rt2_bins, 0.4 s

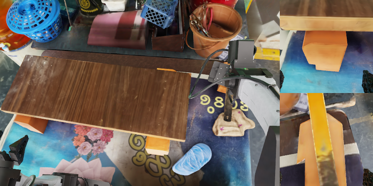R 430 -216 70, 51 -13 -85, -23 -97 1, 94. L 114 451 108, 84 -2 -55, -2 -100 0, 93. Camera 49 -32 738, 38 16 -91, 17 -98 -10

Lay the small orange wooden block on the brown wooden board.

0 146 124 101 128 128 129 0 128 128 128 128 128 128 1
